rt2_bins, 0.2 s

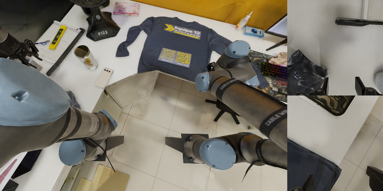R 410 -417 75, 4 -18 -98, -97 -23 0, 87. L 415 569 238, 0 0 -100, 94 -34 0, 46. Camera 73 1 759, 31 1 -95, 2 -100 -1

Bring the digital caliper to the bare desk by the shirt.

0 125 84 129 125 127 112 0 128 128 128 128 128 128 120
